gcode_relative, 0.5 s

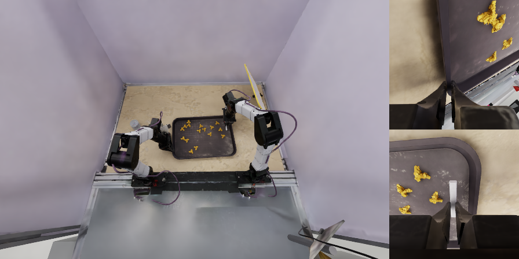R 350 -187 49, 22 1 -98, -3 -100 -2, 8. L 187 176 23, 1 -52 -85, 3 -85 52, 8. Camera -153 43 962, 45 -1 -89, -3 -100 0

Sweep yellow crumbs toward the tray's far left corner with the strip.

T1 G91 G1 X2.4 Y3.3 Z-9.8 A-1.0 B1.9 C-0.8 S0.0
T2 G91 G1 X0.0 Y0.0 Z0.0 A0.0 B0.0 C0.0 S0.0
